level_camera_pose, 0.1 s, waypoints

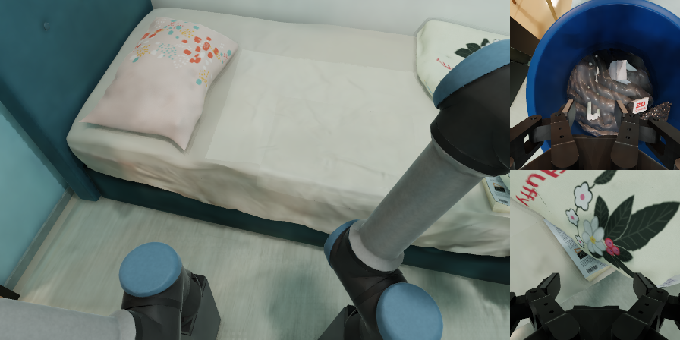R 771 654 525, 15 98 15, 73 -1 -68, 85. L -988 545 39, -23 97 -5, -20 0 98, 47. Camera 864, 0 80 60, 100 0 0
R693664381515598515573499432085 L253636260477597495480500598047

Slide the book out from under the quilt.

R693664381514598515573500432085 L265619267474596495480500598071
